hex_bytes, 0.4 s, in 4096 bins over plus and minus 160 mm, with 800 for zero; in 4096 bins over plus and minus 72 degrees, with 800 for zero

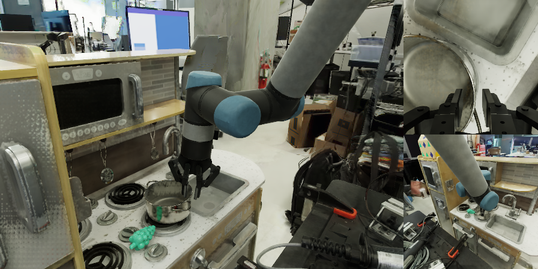R -19 383 593, -9 100 2, 98 10 -17, 21. Camera 478, 1 36 93, 100 -2 0

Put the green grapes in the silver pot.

6826856267FE7FC7FF607
